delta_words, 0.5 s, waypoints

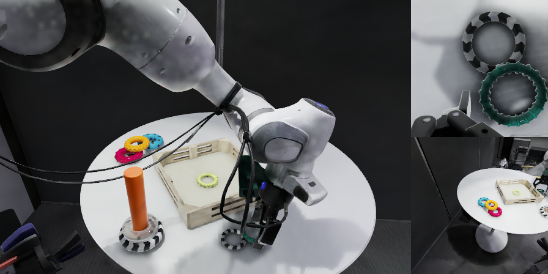R 126 529 471, -28 96 -4, 10 7 99, 88. Camera 533, 0 48 88, 100 -1 0

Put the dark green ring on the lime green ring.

R up 4 tipaway 0
